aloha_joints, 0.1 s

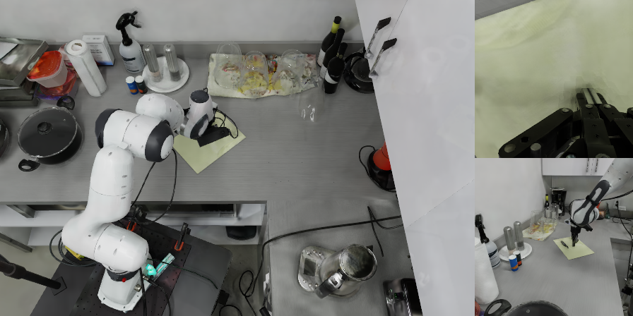R joints 0 40 -3 -113 5 155 -52, 607 -30 15, 2 1 -100, -71 71 -1, 1. Camera -122 -452 1474, 42 16 -89, 35 -94 0
[0.007, 0.704, -0.060, -1.965, 0.088, 2.700, -0.901, 0.01]

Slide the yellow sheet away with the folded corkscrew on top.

[0.097, 0.684, -0.078, -2.018, 0.087, 2.707, -0.787, 0.00]
